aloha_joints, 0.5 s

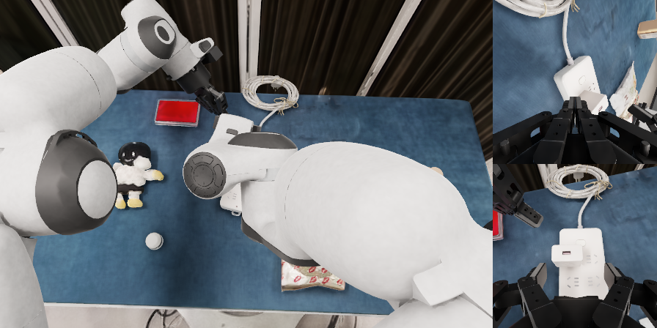R joints 40 18 -13 -130 -68 160 62, 531 8 116, 53 -15 -84, -26 -96 1, 70. L joints 7 56 -17 -70 -25 98 -3, 639 53 93, -42 -58 -70, -44 -54 72, 1. Camera 172 -4 855, 40 0 -91, 2 -100 1
[0.116, 0.979, -0.298, -1.213, -0.429, 1.716, -0.057, 0.01, 0.700, 0.308, -0.221, -2.276, -1.192, 2.788, 1.080, 0.82]

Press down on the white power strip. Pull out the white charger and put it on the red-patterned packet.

[0.108, 1.032, -0.312, -1.146, -0.426, 1.677, -0.036, 0.00, 0.687, 0.336, -0.208, -2.249, -1.162, 2.807, 1.032, 0.82]
